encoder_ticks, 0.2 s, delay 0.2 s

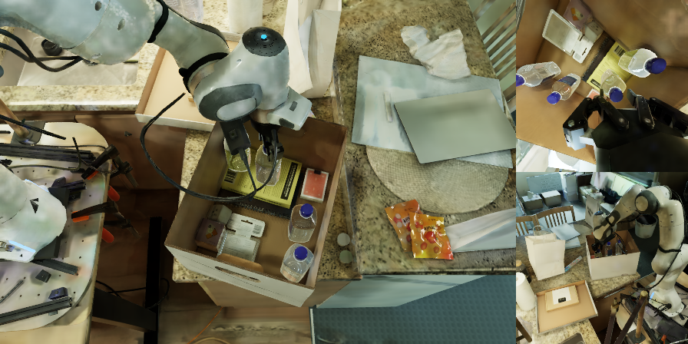R joints 0 21 13 -125 -9 149 4, 557 131 214, 4 1 -100, -27 96 0, 57. Camera 499 -314 976, 3 45 -89, 100 -7 1
2050,2285,2194,623,1949,3741,2097,57

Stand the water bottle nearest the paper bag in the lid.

2049,2294,2197,632,1952,3738,2085,17
